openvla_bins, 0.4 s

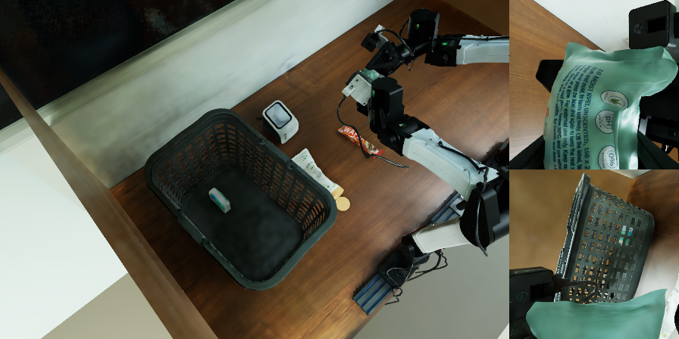R 312 -272 947, -88 46 -6, 0 14 99, 100. L 342 -235 945, 19 -67 72, 43 -60 -67, 53. Camera 1011, -1 -45 -89

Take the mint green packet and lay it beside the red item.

128 128 128 128 127 127 228 128 128 128 128 128 128 116
